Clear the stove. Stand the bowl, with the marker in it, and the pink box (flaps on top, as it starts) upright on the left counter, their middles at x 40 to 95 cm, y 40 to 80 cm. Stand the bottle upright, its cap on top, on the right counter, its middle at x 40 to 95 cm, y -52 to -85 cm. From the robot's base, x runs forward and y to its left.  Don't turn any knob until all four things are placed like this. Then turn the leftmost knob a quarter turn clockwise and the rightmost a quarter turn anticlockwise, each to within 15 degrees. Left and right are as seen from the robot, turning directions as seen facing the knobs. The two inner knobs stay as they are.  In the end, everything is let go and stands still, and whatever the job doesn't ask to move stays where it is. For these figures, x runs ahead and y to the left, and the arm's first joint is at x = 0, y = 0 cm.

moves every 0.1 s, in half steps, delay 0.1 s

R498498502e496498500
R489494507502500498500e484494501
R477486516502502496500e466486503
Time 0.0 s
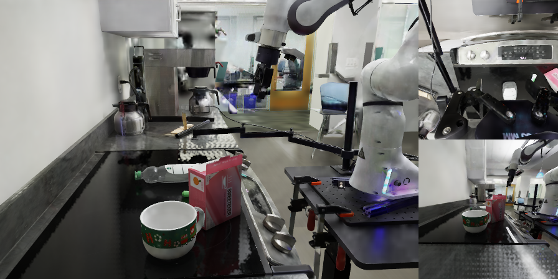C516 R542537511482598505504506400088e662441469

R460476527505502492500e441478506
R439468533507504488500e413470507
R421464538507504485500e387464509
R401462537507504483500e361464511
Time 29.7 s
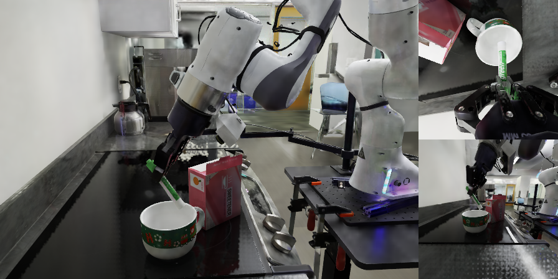C516 R473560393453588509476497403016e592449440

R488498503506506500490
R488496503506506500490
R486496501506504500490
R484496497
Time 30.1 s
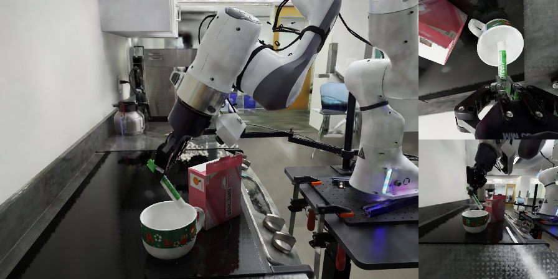C516 R473560394454588511475499403016e592449440

R486500497
R490504497
R494506500
R496504500
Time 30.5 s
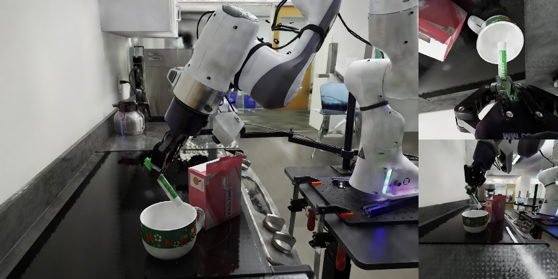C516 R472560394453588512474500403016e591449439

hold
hold
hold
hold
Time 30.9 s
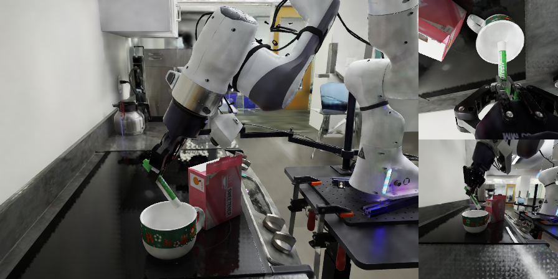C516 R471560394453587513474500403016e590451438

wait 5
R504528500
R504558500
R504586500
R500606498
R498614496
R496612494
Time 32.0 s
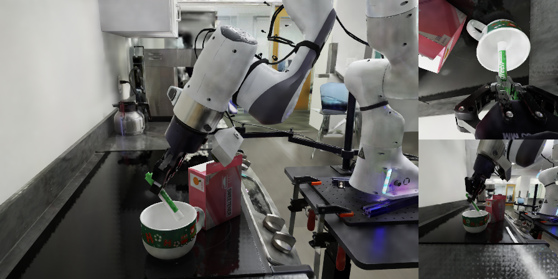C516 R472572395454588514474501404016e587454436

R496586494
R495560492
R491532491
R489516489
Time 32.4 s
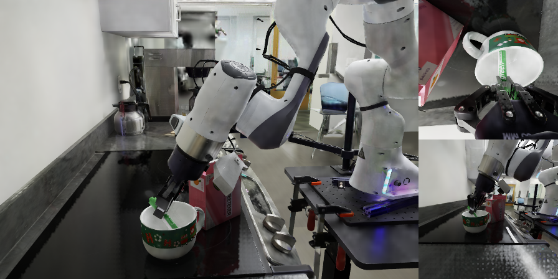C516 R473583395455588514474502404016e583458432

R489508491
R491506491
R491506491496498504516
R493506491498498504516
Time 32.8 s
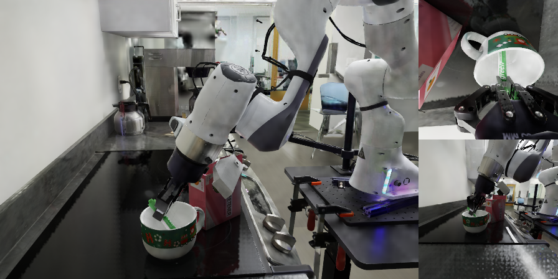C516 R473583395454588514474501404016e583459432

R493506491498498504516
R494508494498500502507
R509482493498496498500
R523454492500492496500
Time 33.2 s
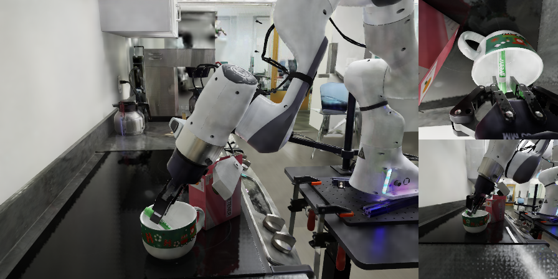C516 R472584394453587513474500403032e583459432

R532430498503478488500
R542412505505464482500
R552408528508456475500
R557408546510452473500
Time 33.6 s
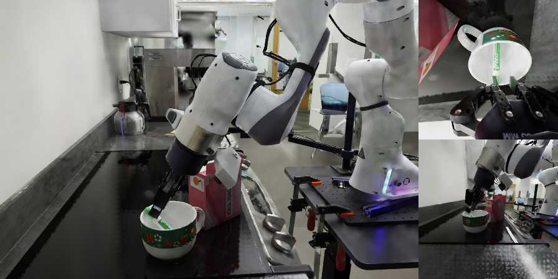C516 R472576391455589507488502401032e585455436

R564414557510448473540
R572420562508446473540
R584430561506444472540
R592438559506444474540
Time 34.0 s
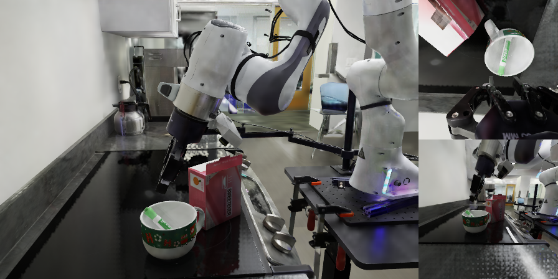C516 R476565398463593501513506401055e589448446

R600448558504442476534
R606454554504442476524
R608460556502440478515
R610464557502440480505
